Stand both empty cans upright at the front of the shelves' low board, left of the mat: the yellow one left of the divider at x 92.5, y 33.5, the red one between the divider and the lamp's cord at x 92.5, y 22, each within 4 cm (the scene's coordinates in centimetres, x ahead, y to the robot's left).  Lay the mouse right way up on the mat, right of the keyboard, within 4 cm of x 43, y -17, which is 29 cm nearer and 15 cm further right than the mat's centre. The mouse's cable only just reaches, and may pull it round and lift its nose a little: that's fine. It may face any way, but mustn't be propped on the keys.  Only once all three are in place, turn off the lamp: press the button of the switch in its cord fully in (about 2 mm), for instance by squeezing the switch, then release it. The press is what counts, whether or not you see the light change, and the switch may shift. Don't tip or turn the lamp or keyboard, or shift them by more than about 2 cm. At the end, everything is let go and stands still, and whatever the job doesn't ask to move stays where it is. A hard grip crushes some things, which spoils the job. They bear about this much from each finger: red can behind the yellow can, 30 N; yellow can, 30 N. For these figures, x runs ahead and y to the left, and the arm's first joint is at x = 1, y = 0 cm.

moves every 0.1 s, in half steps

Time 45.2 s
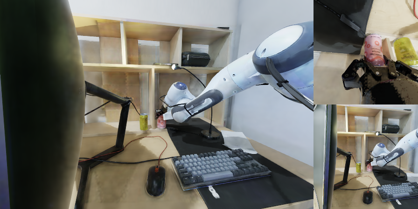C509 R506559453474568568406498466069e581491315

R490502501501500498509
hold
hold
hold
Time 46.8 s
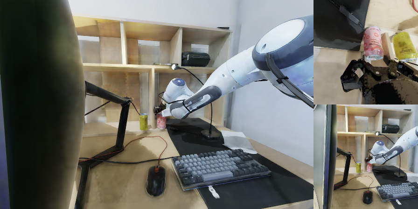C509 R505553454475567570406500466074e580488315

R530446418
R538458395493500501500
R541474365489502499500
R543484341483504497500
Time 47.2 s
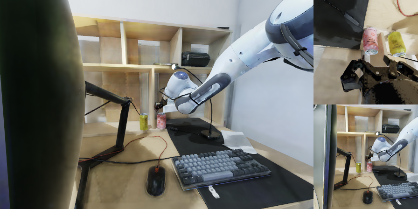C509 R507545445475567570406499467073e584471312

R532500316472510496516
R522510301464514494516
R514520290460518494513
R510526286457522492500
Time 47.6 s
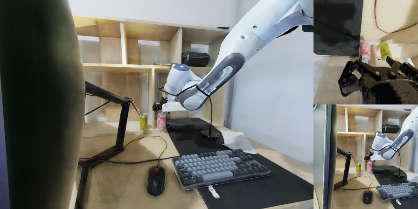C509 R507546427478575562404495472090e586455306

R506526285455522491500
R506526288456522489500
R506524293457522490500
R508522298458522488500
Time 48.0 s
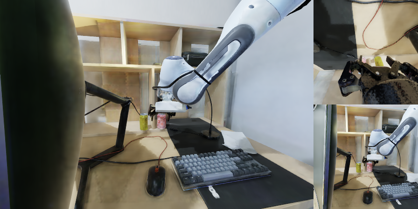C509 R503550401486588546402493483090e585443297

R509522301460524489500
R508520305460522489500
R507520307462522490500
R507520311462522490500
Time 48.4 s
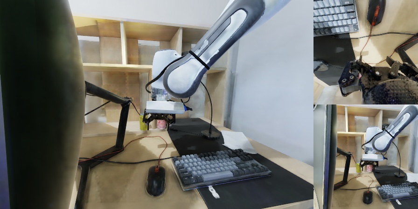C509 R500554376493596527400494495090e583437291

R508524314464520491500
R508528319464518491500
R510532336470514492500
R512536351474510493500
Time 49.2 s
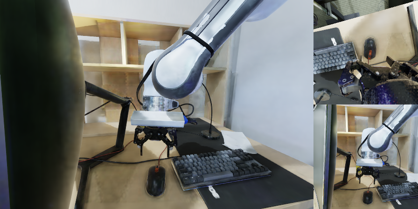C509 R497564339498600500400498507090e582433287

R515494474
R513494477
R513494477
R513494477
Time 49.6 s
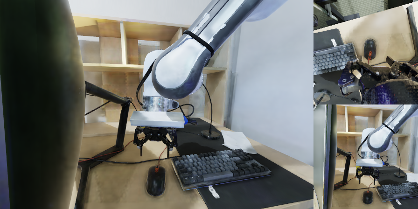C509 R497564338498600499400498507090e582433286

R513492480
R514492487
R512494495
R506496501
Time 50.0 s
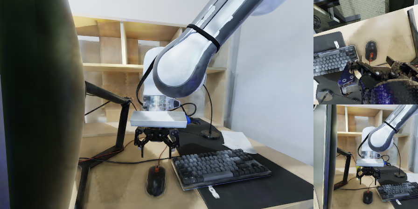C509 R499563336499600500400499508090e582431285

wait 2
R496504503
R496504503
R496504503
R496504503
R496504503
R496504503
R496504503
R496504503
R496516503
R495528502
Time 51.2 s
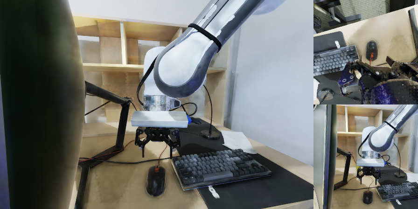C509 R499564335500600500400500508090e582432285

R492556502499498502500
R489580503501496503500
R484590505
R479590504
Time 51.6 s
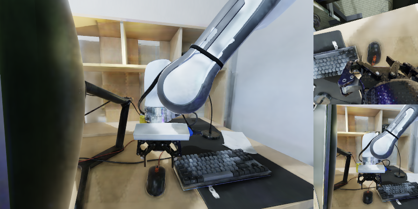C509 R501573335501600499400501506090e581436289

R478574506
R479560509
R480540512
R481526513
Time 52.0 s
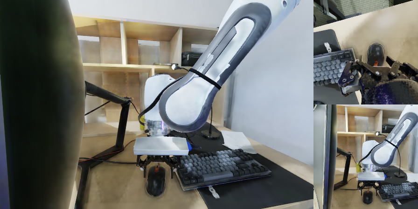C509 R500582334501600498400501506090e579440293

R482514511
R482508511
R483504509504500505460
R483502509504500505460
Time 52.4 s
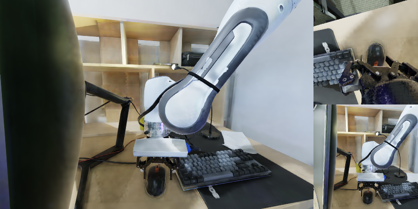C509 R500583335501600498400501506087e578442294

R486504508503500504460
R486504508503500504460
R490504506503500502460
R491504504501500503460
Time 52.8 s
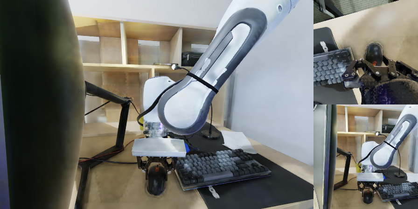C509 R499583336500600500400500505065e577442294

R495490502501500503460
R498476499499500502460
R501442498
R501408498
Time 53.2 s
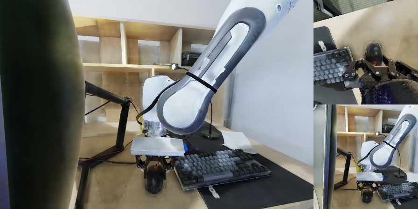C509 R497582336499600500400499506065e577442294

R506398497
R517400494
R526428490499498493490
R529456484497498494490
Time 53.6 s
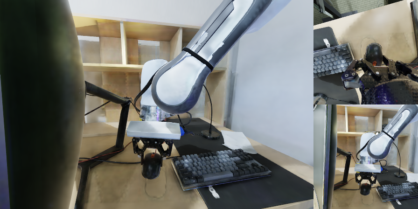C509 R494570338496600502400496507065e579436289

R531476478495496493490
R531484478494496494490
R530486480494496494490
R526484482494498494490
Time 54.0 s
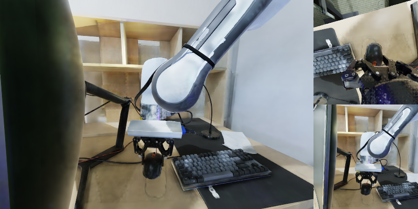C509 R496570337497600501400497507065e579435288

R524482486496498495490
R517484491
R510488494
R504496497
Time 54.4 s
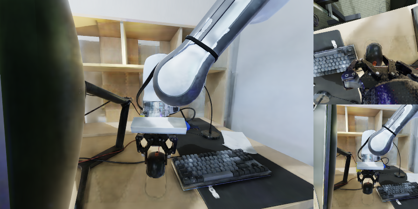C509 R498567336499600500400499506065e581433286

hold
R497504501
R495504502
R495504502
R495504502
R495504502
R495504502
R495504502
R496504503
R510504503500494500490
R525504505500490500490
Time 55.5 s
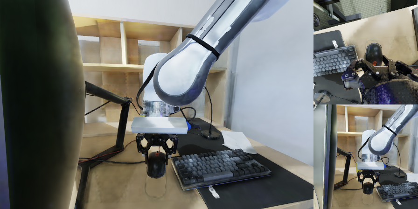C509 R499567335500600500400500505065e581433286

R566504509500476500490
R603502512500464500490
R637498513501454503490
R653492513503450504490
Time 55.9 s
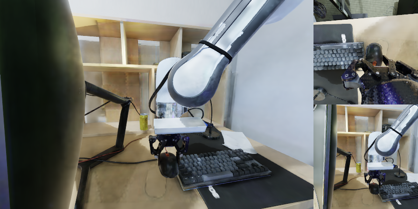C509 R512569338500600497401500488065e587431285

R661488508505446503490
R660486505505444503490
R658484501508444502490
R656484500508444502490
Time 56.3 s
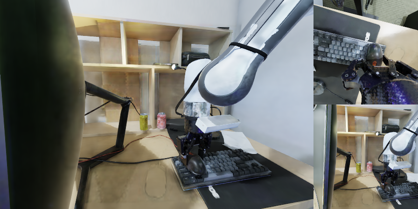C509 R535569341499600496408497461065e597426280

R655486502509444500490
R657488503507444499490
R655488506507444499490
R654488508509444500490
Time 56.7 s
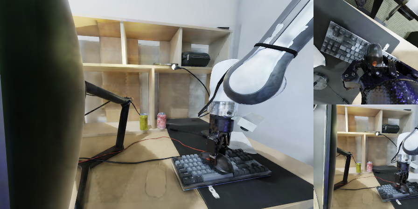C509 R559569342499600496422496438065e603422273

R651488509509442500490
R651490509509442500490
R651490509507442499490
R650490511508444498490
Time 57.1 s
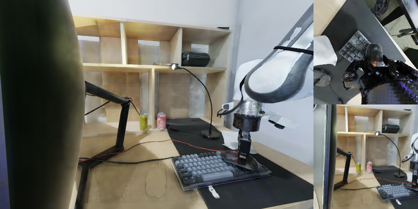C509 R579569343498600496440496420065e607421268

R649490512508444498490
R646492513507444499490
R648492514507442499490
R651494516507442499490
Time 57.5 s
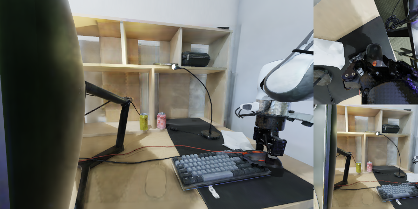C509 R601569344499600496464496407065e612420265

R643508518507446499490
R632522521508452498490
R594552521505464498490
R558578519506476501490
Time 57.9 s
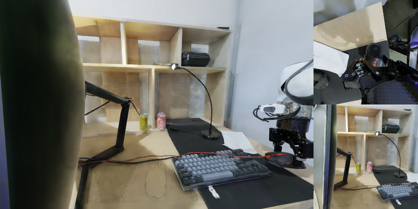C509 R624571344502600497488497401065e620422265

R523580520504486505490
R503576523506492506490
R495552525505498503490
R494534527506500501490
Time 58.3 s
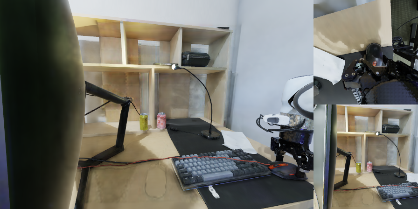C509 R626581343499600496492496400065e629428270

R496516523507500499490
R499508522507500499490
R497506517505500498525
R497506517505500498525
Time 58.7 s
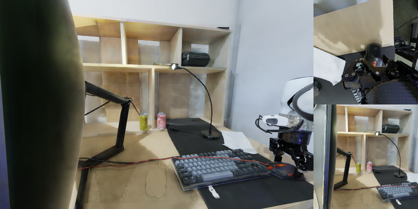C509 R626582344499600496492496400065e629429272

R497506517505500498525
R497506517505500498518
R497506514504500500509
R497504510
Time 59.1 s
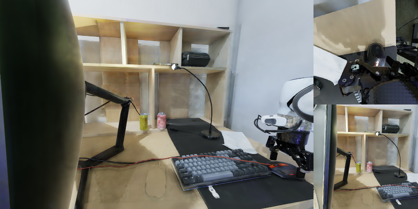C509 R626582346500600498493498400090e630429272

R499502506
hold
hold
hold
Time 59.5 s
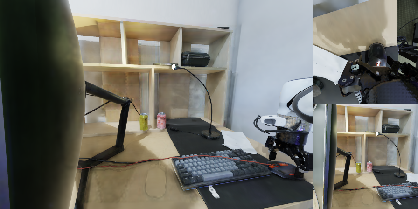C509 R626583347499600499492499400090e630430273

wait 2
R500488496
R500478491
R500444488
R500408484
R486382492
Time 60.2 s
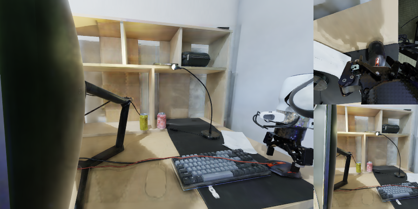C509 R624579349497600501491501400090e629428271

R476370494497498494500
R441400511493496492460
R415436526493496492460
R394468542491496495460
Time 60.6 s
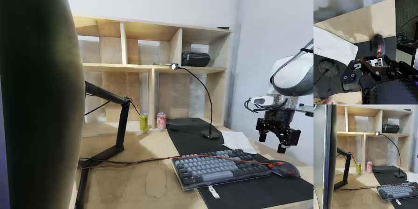C509 R615563355499600503493503400071e618422265

R382486560491500500460
R382494571491502500462
R383500581493502501472
R388506586492502502482
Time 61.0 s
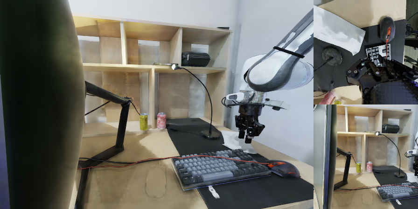C509 R596560366501600503493503400032e615424272

R388510589494502503492
R392512595496504503500
R392514598498504503500
R394516603501506503500
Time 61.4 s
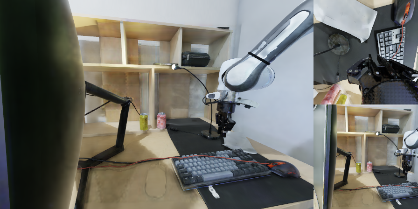C509 R578561380499600505492505400028e615431284

R396518607505506503500
R401520612508508502500
R403522615510508503500
R407522620514510503500
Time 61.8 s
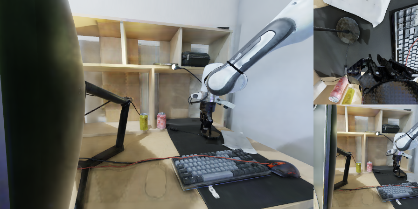C509 R564562394497599511489511401028e611439294

R409524626518510505500
R409526630522512506500
R409528634524512506500
R410528635524512506500
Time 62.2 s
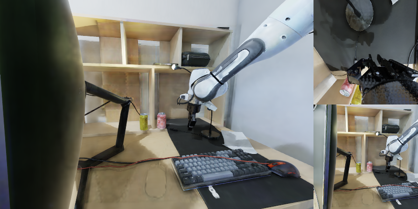C509 R548565413496597523483522404028e602451304

R412528636524512506500
R419528631521510507500
R430530626518508505500
R446528609511506504500
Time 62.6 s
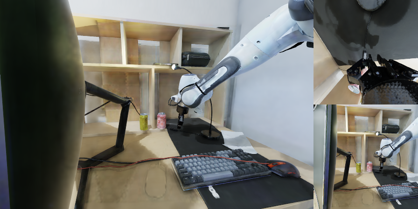C509 R535568428494594533479531407028e592464311

R461526595506506501500
R479522571
R491516552
R501510535
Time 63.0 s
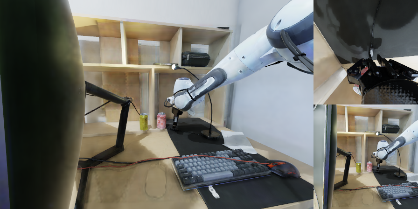C509 R530571437494593537476534409028e587475314

R508504523
R511502513
R512500507
R512500502
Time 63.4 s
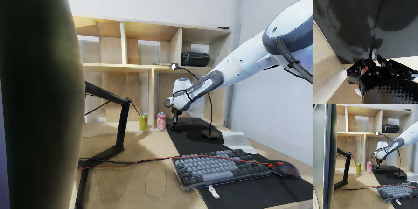C509 R530572439494593537476535409028e585478314

R509500500
hold
hold
R497502498
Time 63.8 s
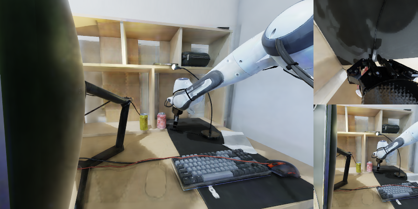C509 R531572440495593535477533409028e585479315

R497500498
hold
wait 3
R500506500
R499510502
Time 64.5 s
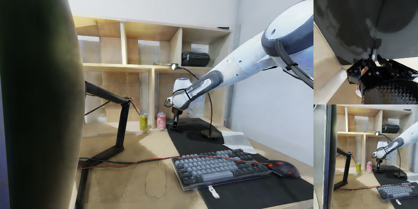C509 R531572440495594535477533409028e585479315

R499522506
R498532512
R498536512
R498536512
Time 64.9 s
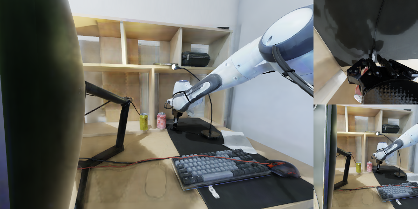C509 R531576440495594534477532408028e584482315

R499530511
R500524509
R500514509
R501508507
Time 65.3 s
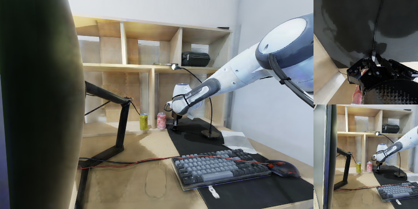C509 R531580441494594534476532408028e583486315

R501504507
R501502507
R503500506503500499472
R503500506503500499472
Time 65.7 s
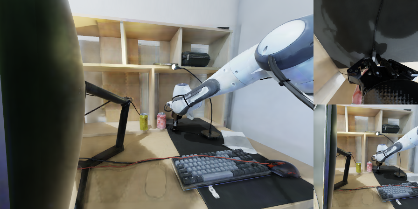C509 R530580441494594534476532408025e583487315

R504500505503500499474
R503502504503500499485
R503502504503500499486
R501502503503500499486
R501502503503500499486
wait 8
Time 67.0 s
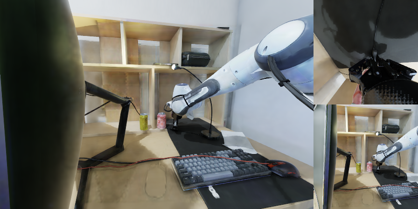C509 R531580441495594534476532408014e583487315

hold
hold
R501500503502500501516
R501500503502500501516
R501500503503500499516
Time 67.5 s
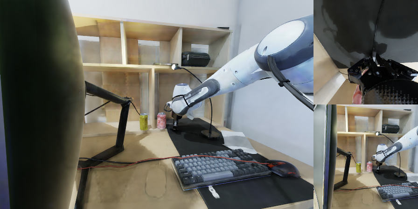C509 R531580441495594534476532408026e583487315

R501500503502500501507
R497494501
R499488497
R501472487
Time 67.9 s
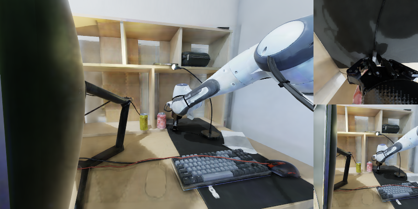C509 R531580442495593535477533409029e583486315

R505458475
R513446452500500500540
R522440432498502499540
R533438408497502498540
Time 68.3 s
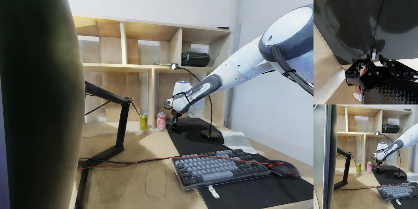C509 R530574440493593537477535409046e585479314

R543438391495502497540
R547438375495502497538
R551438364496502495529
R549440363496502495520
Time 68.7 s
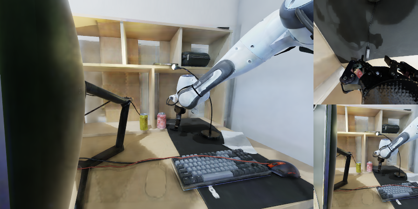C509 R533567429492593536476534409084e590463310

R546444365497502494510
R539454385
R531464403
R522476428
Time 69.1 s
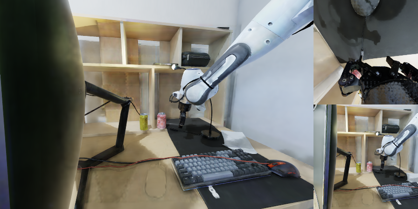C509 R537561418494593535476533409090e593451304

R516486447
R511490460
R507492467
R507492472
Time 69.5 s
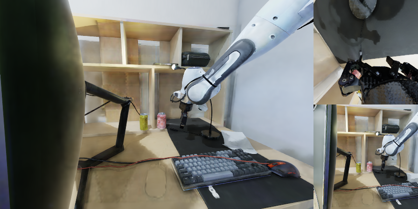C509 R538561416494594535477532408090e594448302

R506492473
R505492475
R503494479
R502498485
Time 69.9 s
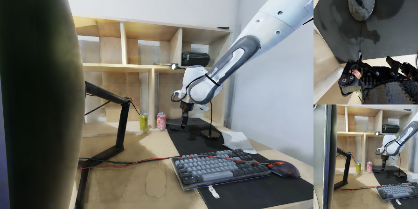C509 R539559413495593535476533409090e594446301

R499500493
hold
R498504503
R497504505
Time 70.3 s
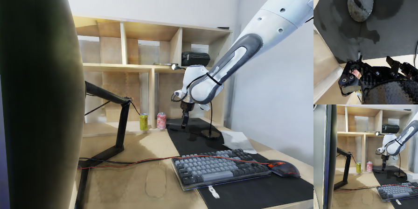C509 R539559412495594535477533409090e595445300

R497502505
R497502505
R497504505
R497504505
R497504505
R497504505
R497504505
R497504505
R497502505
R499502506
R499500506
hold
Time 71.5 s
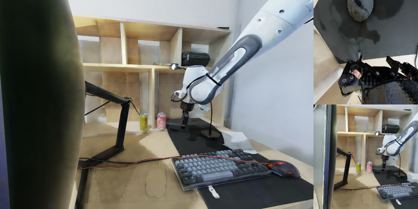C509 R539559412495594535476533409090e595445300

hold
hold
hold
hold
